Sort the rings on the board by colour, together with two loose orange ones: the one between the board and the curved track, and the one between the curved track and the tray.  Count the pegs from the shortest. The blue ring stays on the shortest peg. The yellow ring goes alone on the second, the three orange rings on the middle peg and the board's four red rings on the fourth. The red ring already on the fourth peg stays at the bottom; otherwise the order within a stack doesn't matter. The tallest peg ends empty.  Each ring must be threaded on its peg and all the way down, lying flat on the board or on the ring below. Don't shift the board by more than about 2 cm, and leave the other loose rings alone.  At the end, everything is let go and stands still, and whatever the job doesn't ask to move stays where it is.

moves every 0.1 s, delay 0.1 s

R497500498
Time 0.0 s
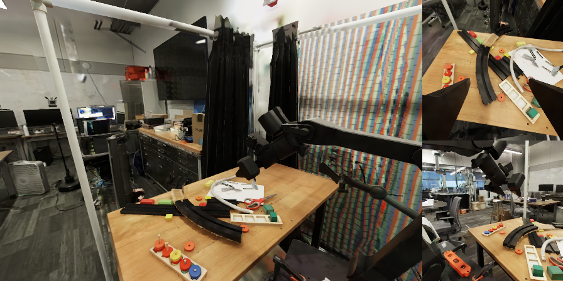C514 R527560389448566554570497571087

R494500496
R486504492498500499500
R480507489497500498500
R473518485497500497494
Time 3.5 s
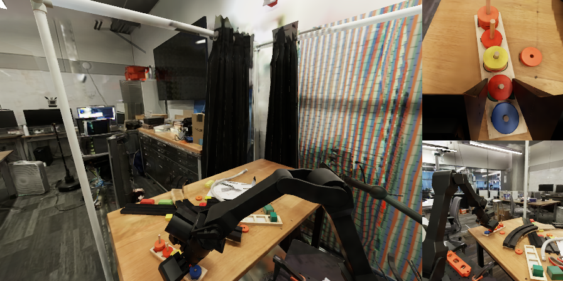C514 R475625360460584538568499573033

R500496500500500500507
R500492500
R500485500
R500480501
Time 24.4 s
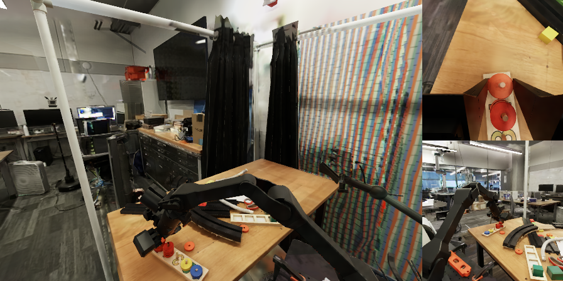C514 R451618377459584536564499577034

R502476499
R503477498
R511484492
R520490487
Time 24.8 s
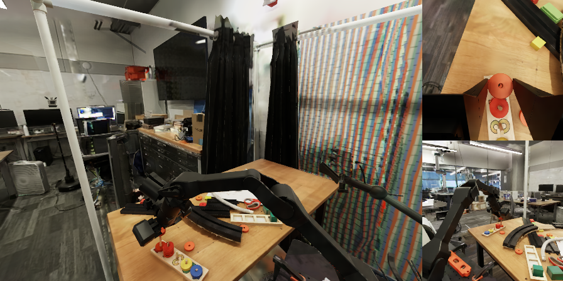C514 R453609377459584536564499577034

R527502481
R530510478
R527519480500501500500
R523522484
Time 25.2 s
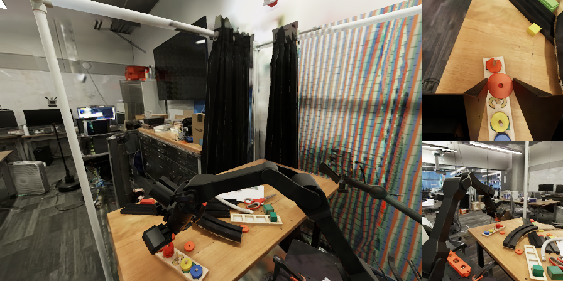C514 R463610369459584536564499577034

R513519492
R506514497
R501505499
hold
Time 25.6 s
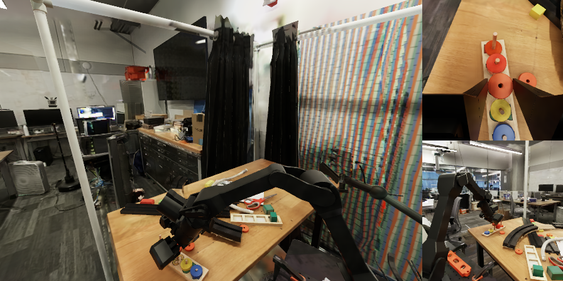C514 R468617366459584536565499576034

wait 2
R500500501
R499500500
R499502500
R500503500
R500505501
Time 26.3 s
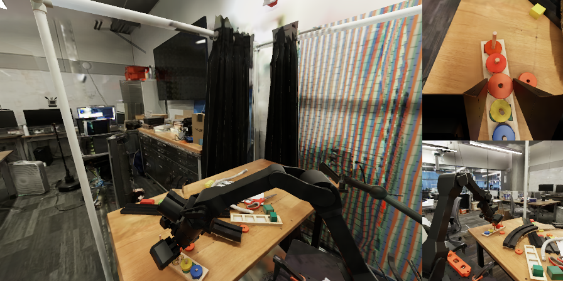C514 R468617366459584536565499576034

R500505501
R500507500
R500509500
R500506500
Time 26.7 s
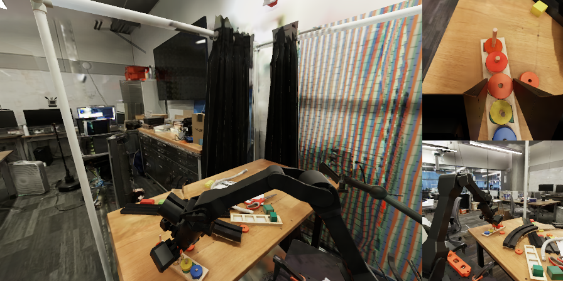C514 R468619366459584536565499576034

R500503501
hold
hold
R500503500
R500506500
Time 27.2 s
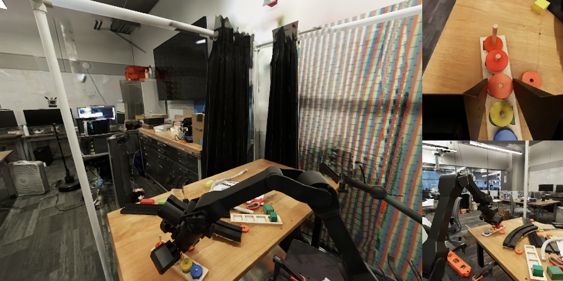C514 R468620366459584536565499576034

R500509500
R500512499
R500510499
R500508500
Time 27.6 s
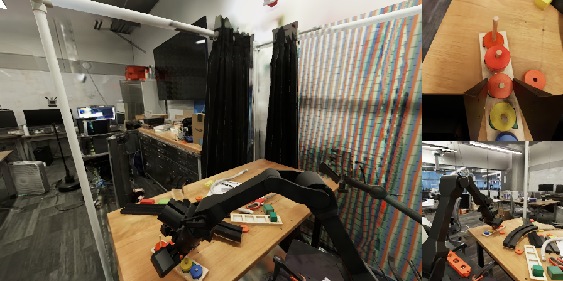C514 R468624366459584536565499576034

R499504500500500500516
R500501500500500500516
R500500500500500500509
hold
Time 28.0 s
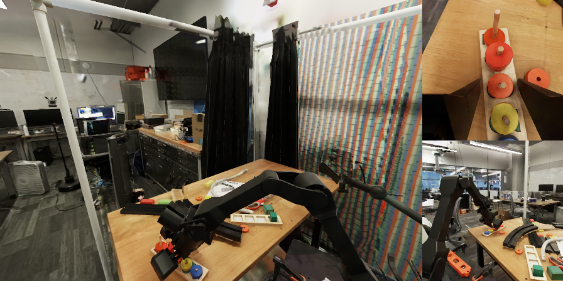C514 R468625366459584536565499576050

hold
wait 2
R500494500
R500488500
R498479502
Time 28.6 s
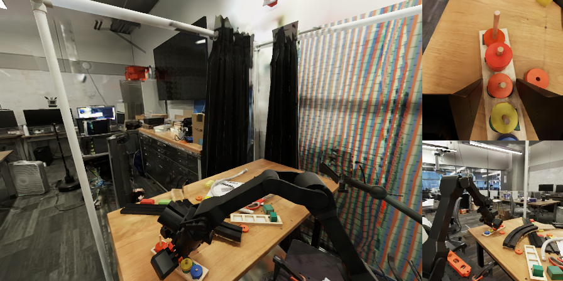C514 R468624366459584536565499576048

R495474503500499499500
R485477511499496499500
R476484517499494499500
R469501521499493498500
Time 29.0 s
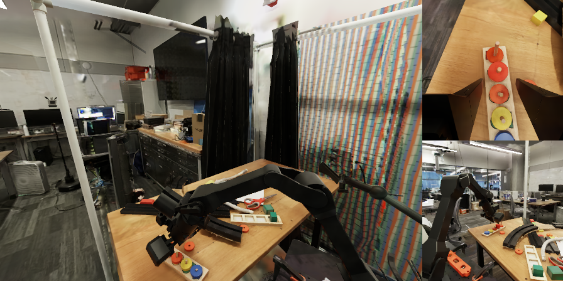C514 R463615369458584534563499578048

R466514522499492498500
R473517518499493498500
R482514513499495499500
R492507506
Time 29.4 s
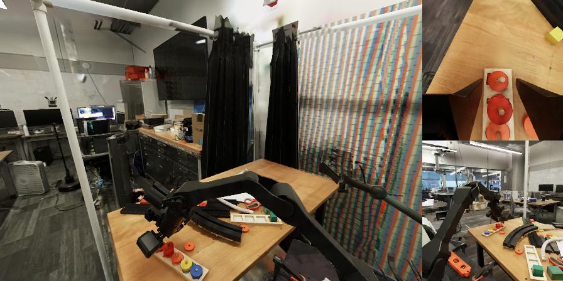C514 R452619377458586529555499584048

R497503501
hold
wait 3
R501503501
R501506500
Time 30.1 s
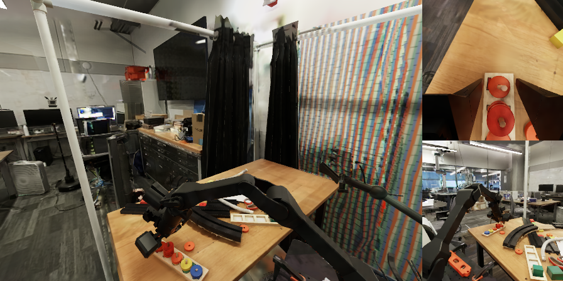C514 R450621377457586528554500584048

R501509500500501499500
R500511500
R500510500
R500508499
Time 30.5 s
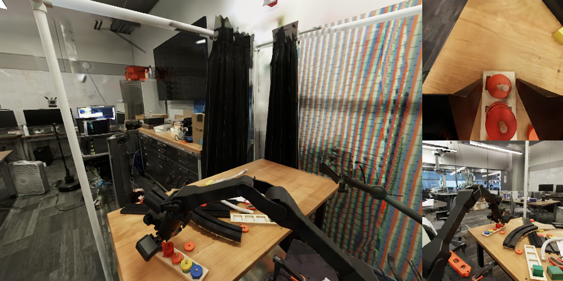C514 R451624377458586528554499584048

R500504500500500500482
R500501500500500500482
R500499500500500500492
hold
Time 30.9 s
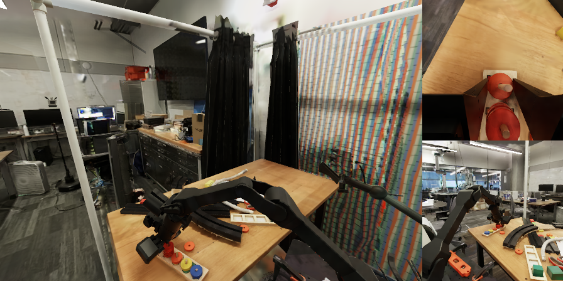C514 R451626377458586528554499584034

hold
hold
R500497500500500500506
R500494500
R501487501
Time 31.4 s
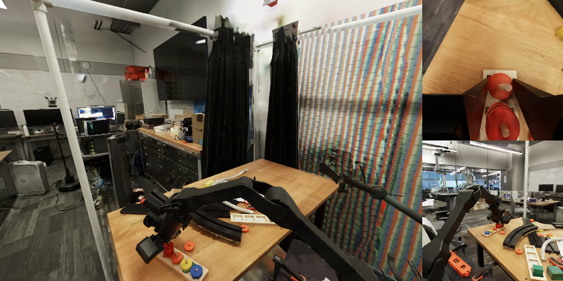C514 R451625377458586528554499584034

R501482501
R501476500
R501475501
R501475501
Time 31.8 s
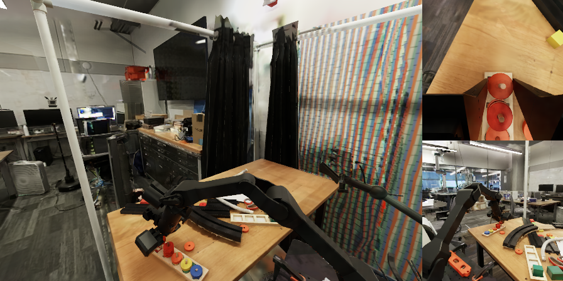C514 R451618377458586528554499584034

R501477501
R503482498
R505486497
R511495492
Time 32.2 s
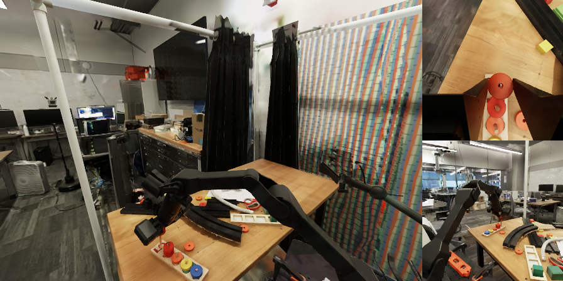C514 R452609377458586528554499584034

R516501488500499500500
R517509487
R516514488
R510514493
